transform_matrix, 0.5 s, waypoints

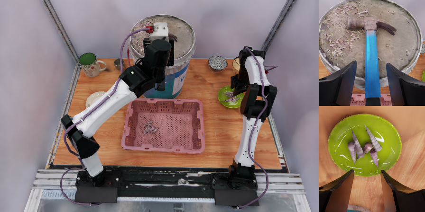R 454 -369 79, -3 -18 -98, -100 -7 5, 47. L 401 22 417, 98 -6 -18, -5 -100 3, 52. Camera -175 5 968, 51 3 -86, 2 -100 -2
right matrix: 0.076 -0.997 -0.032 0.454 -0.980 -0.069 -0.185 -0.369 0.182 0.045 -0.982 0.079; gripper: 0.047
left matrix: 0.183 -0.052 0.982 0.401 0.022 -0.998 -0.057 0.022 0.983 0.032 -0.181 0.417; gripper: 0.052

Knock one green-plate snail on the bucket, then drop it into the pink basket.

right matrix: 0.070 -0.997 -0.045 0.448 -0.983 -0.061 -0.172 -0.366 0.169 0.057 -0.984 0.085; gripper: 0.046
left matrix: 0.156 -0.037 0.987 0.402 0.070 -0.996 -0.048 0.022 0.985 0.077 -0.152 0.430
